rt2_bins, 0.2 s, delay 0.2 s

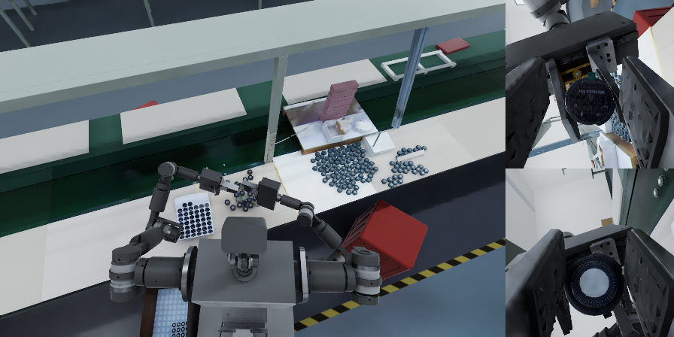R 410 20 225, 36 93 -3, -21 5 -98, 28. L 385 64 235, -21 -95 -21, 12 19 -97, 34. Camera -134 -15 1278, 52 0 -86, 2 -100 1

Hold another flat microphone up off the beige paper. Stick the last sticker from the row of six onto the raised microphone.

0 128 128 128 128 128 128 189 124 138 135 128 128 128 131
